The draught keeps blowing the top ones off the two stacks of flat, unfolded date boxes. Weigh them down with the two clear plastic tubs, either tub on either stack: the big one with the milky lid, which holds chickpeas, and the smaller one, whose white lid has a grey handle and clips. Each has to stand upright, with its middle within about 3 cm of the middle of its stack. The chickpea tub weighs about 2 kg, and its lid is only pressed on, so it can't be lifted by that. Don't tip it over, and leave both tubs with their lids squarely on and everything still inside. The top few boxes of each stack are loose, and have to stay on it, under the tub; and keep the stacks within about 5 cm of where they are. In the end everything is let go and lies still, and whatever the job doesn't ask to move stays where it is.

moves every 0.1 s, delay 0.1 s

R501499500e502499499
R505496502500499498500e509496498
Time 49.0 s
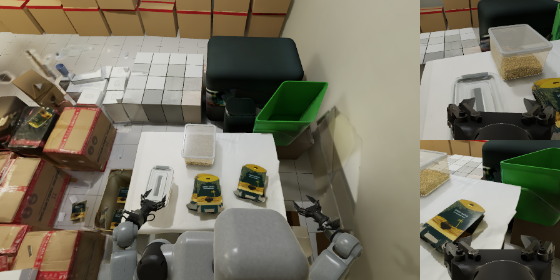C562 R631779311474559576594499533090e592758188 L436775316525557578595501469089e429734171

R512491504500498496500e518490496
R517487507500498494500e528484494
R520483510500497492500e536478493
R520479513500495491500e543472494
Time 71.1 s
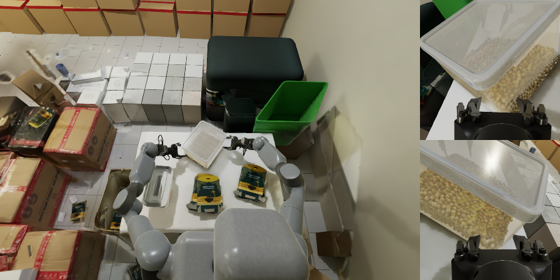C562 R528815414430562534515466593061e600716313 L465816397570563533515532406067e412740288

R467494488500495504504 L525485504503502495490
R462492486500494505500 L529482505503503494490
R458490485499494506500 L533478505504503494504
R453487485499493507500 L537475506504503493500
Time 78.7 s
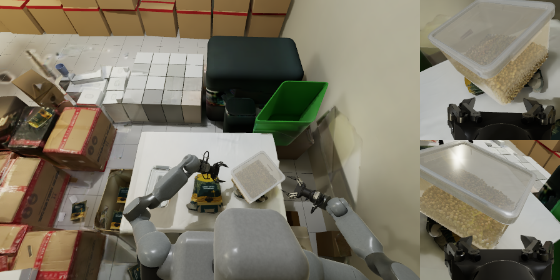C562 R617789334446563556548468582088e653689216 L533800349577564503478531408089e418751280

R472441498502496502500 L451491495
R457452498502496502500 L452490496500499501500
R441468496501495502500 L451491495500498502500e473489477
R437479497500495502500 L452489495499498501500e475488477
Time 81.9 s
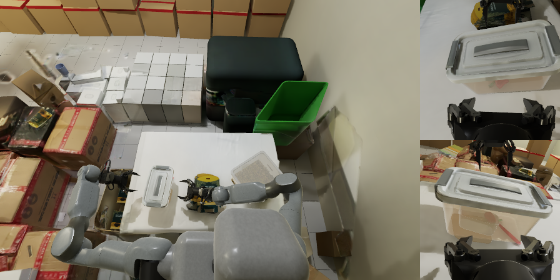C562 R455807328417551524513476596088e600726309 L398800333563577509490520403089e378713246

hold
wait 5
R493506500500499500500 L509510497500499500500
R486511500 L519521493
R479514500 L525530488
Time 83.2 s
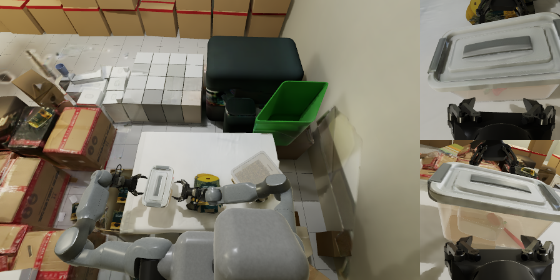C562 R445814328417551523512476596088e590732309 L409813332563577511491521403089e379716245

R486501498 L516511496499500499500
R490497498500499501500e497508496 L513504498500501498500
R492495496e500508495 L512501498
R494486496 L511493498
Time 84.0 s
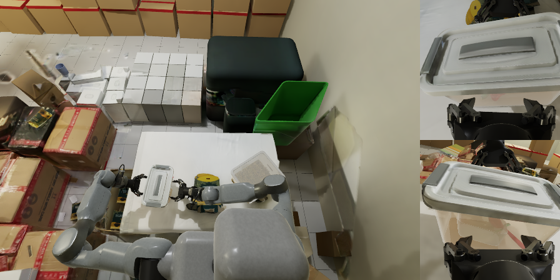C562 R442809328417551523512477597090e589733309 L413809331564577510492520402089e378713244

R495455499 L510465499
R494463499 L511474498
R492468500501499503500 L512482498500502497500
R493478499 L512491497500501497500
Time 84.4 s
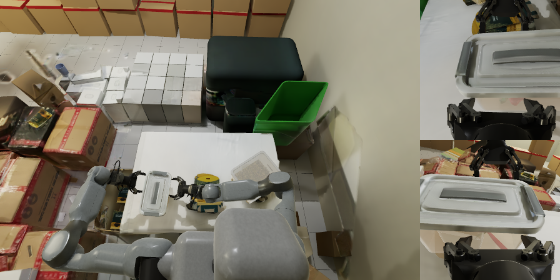C562 R442798328417551522512477597090e592728311 L412797332563577511492520402089e376706241

R493484499e501501499 L510497498
R495491500e500503498 L508500497
R496492501 L509500497
R496492500 L509500497
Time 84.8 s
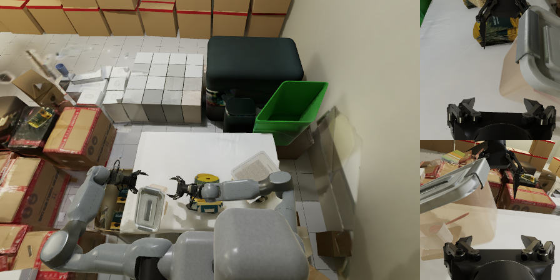C562 R441795327417551522511477597090e592728311 L413795332564576511492521403090e376704241

R496493500 L509500497
R496493501 L509500497
R496492501 L509500497
R496492500 L509500497
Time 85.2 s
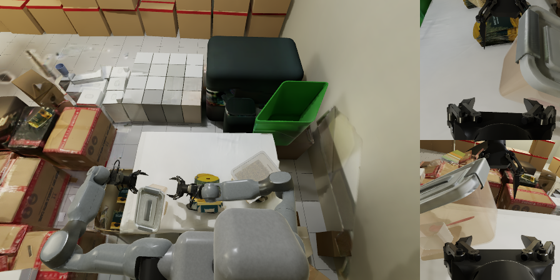C562 R441795327417551522511477597090e593728311 L413795332564576511492521403090e376704241

R496493500 L509500497
R496493501 L509500497
R496492501 L509500497
R496492501 L509500497
R501492500 L513499497
R505491499501500501500 L518499497499502498500
R517492498501501499500 L530499495499503498500
R528492498501503498500 L541499496500504498500
R541493498500504498500 L554499494500505498500
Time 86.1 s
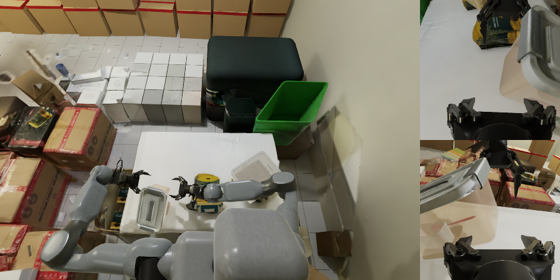C562 R446794326418552523512477597090e597726310 L418795332564576510491520402090e376705241

R549494497500504497500 L562499492500505498500
R554494498500505497500 L566498491500506498500
R554494497500505497500 L566498490500507498500
R554494498500505496500 L566498491500506498500
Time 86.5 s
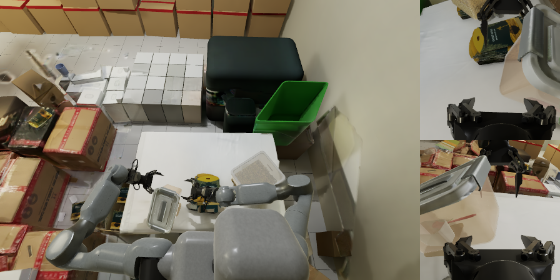C562 R466794324422557526516477596090e612721304 L438795332564577508487521403090e377710242

R554494498501505496500 L565497491499506498500e513535509
R553494499501505497500 L565496490499506497500e515537511
R553494499500506497500 L565495492500506497500
R553493498500505497500 L564496491500506498500
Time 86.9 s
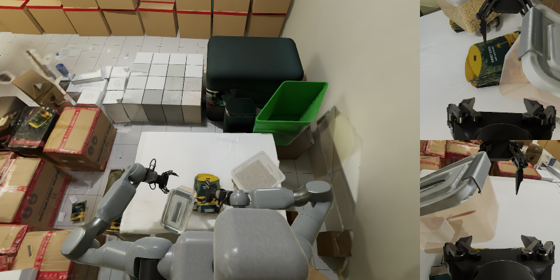C562 R488795323428562531521477595090e628714294 L460795331564577504482520404090e382723247

R553493497500505496500 L565496490500506498500
R546497501501505498500 L556500490500505498500
R538500502502504500500 L548505490500505498500
R525504502 L535509490499504498500
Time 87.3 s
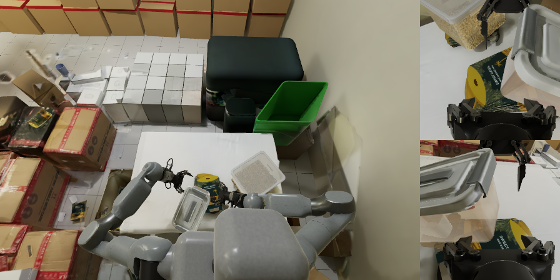C562 R507796321433566534525477594090e640707282 L481796331564577501477521405090e389734254

R515506502 L525510491499503498500
R504507502 L515512493
R499507502 L510512493
R496505501 L507511493
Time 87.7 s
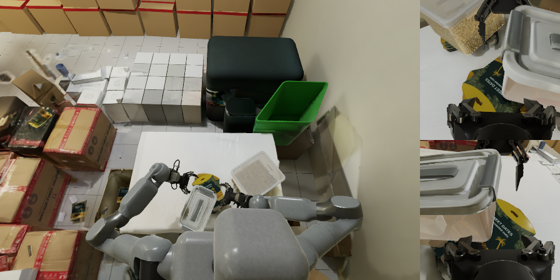C562 R514800322434566535527477593090e644706277 L487800331565576500475521405090e392738256

R495504501 L507510493
R498503501500500501500 L503509494
R500504502500500500500 L499508496499500500500
R503503501e499497503 L496507497
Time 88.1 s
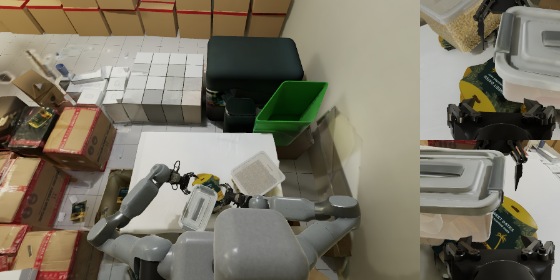C562 R514803322434566536527477593090e643707278 L487803331565576500475521406090e393739256

R507503500500501499500 L493505499499499501500
R515494498 L485493503e492488501
R520484495 L480481505e488482501
R515487497 L485485506
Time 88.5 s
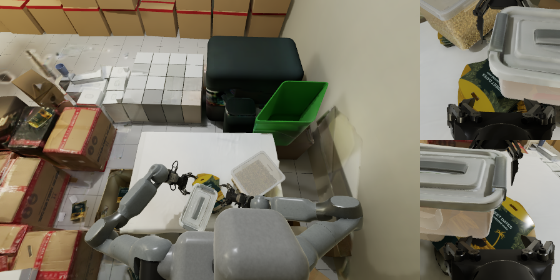C562 R518802321435567536527477593090e644705277 L483802331565576499476520405090e391737255

R507494501 L496495502
hold
hold
hold
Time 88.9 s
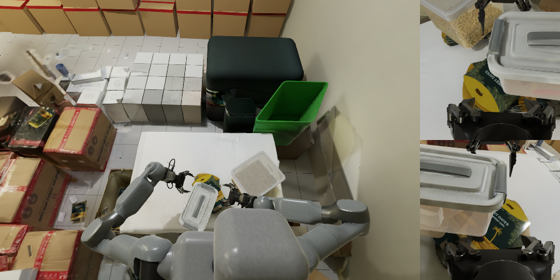C562 R520800321435567536528476593090e647703273 L481800332564577500476520405090e389734255

hold
hold
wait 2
R499500494499500501500 L497500495501501499500
R499500487498501501500 L494499492502502498500
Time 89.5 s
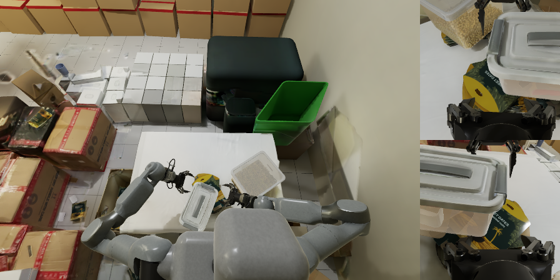C562 R520800321435567536528477593090e647703272 L481800331565576500476521405090e389734254

R495500473496503501500 L488499482504504496500
R490500461494504502500 L485499474506506494500
R483499452493504503500 L483501465506506493500
R481500451492504503500 L486500463507506492500
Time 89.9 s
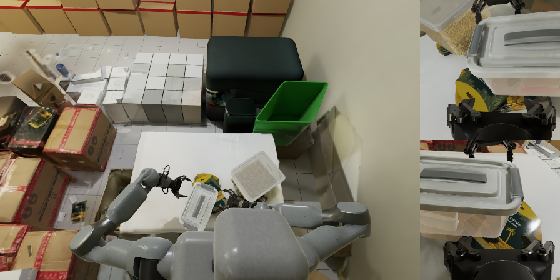C562 R518799311435567536533481593090e647704271 L477799323570571501471530409090e384726247

R479499454493503503500 L489500465506506493500
R480499461494503503500 L492500469505506494500
R485500471495502502500 L494500479503504496500
R490501479496500501500 L495501486501502498500
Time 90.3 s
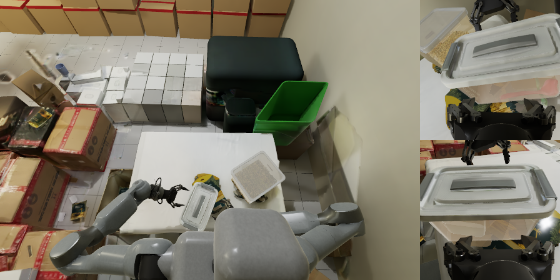C562 R512798296435568535538490592090e645709272 L473799310577564501467541415090e378712239

R495501490 L498500495
R498501496 L499501498
hold
hold
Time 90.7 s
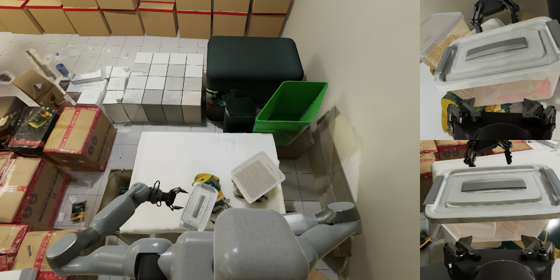C562 R510799292435568533538492592090e644712273 L473799308578563500467542416090e377709238

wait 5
R495504501 L505507497
R490507502 L510513493
R488509504 L513513491
R489509505 L512511493
R491507505 L511507495
